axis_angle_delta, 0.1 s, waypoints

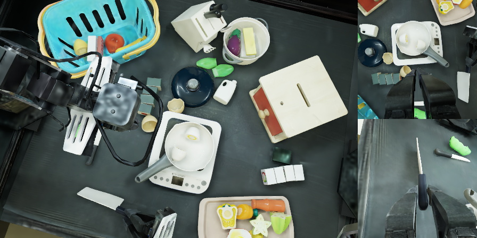R -222 94 54, 28 84 -46, 91 -9 39, 12. L -37 111 233, 0 -57 -82, -100 0 0, 0. Camera -105 4 733, 19 6 -98, 26 -97 -1

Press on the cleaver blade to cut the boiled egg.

right position: 0.0 0.1 0.3; rotation: 0.82 0.56 -0.15 0.5; gripper: 0.0
left position: 0.0 0.0 0.0; rotation: 0.99 -0.15 0.07 0.6
